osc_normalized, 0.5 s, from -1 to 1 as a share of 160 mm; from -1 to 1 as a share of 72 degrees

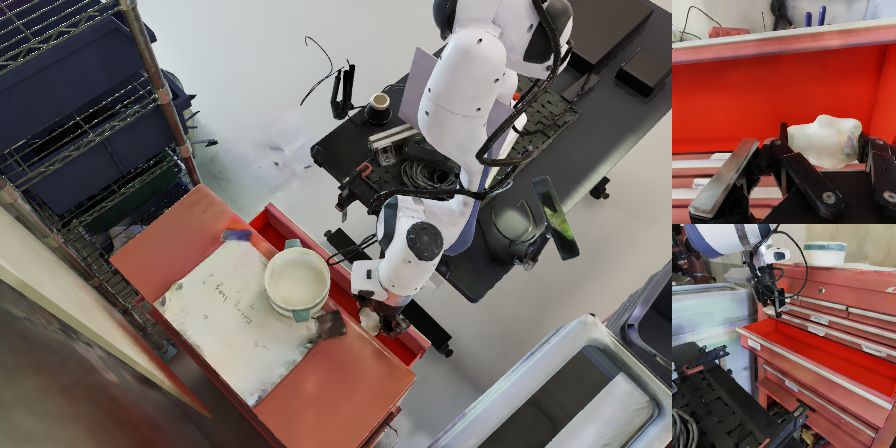R 570 202 -161, 27 -6 -96, 1 100 -6, 56. Camera 864 417 1030, -30 -33 -89, -75 66 0

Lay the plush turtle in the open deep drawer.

[0.041, -0.020, -0.618, 0.028, -0.008, 0.068, 0.63]
